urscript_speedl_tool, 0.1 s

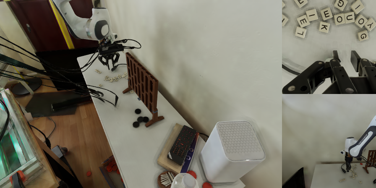R -216 517 804, -1 100 0, -92 -1 -38, 29. Camera 568, -2 69 72, 100 3 0

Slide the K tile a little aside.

speedl(in_tool([0.045, -0.068, 0.055, 0.02, 0.02, 0.28]), a=5)
rq_move(170)
